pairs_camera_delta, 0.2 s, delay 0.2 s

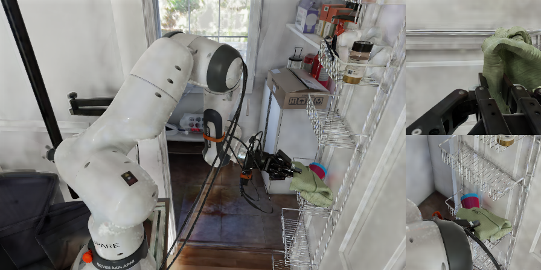R 338 137 906, 89 31 -35, -7 83 56, 21. Camera 673, 1 -85 -53

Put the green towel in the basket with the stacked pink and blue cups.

position x=+3 y=+19 z=+14 rotation rx=+0.0 ry=+0.6 rz=-2.0 grip=-21
